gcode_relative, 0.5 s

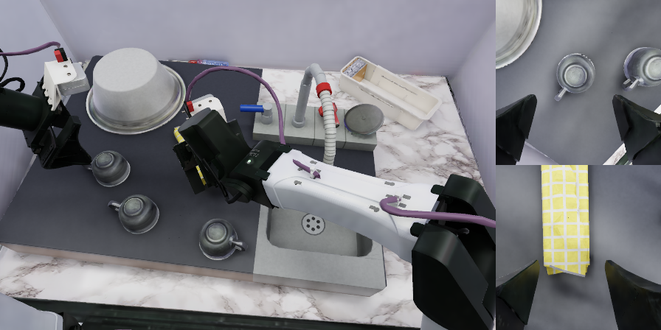R 346 80 131, 66 36 -67, 49 -87 2, 76. L 349 326 217, 34 -54 -77, -83 -55 2, 87. Camera 3 1 695, 52 1 -85, 1 -100 0

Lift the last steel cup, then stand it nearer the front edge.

T1 G91 G1 X-4.0 Y-4.8 Z11.6 A-0.2 B0.4 C-0.1 S76.9
T2 G91 G1 X0.0 Y0.0 Z0.0 A0.0 B0.0 C0.0 S87.8
